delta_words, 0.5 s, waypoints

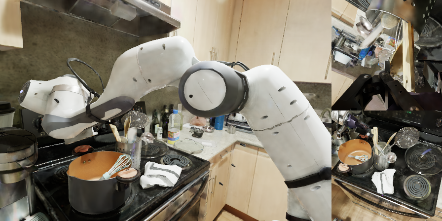R -221 217 737, 49 45 75, -85 43 30, 53. Camera 515, 1 18 98, 100 -7 0

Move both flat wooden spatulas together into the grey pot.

R right 10 down 9 away 17 ccw 1 close 4
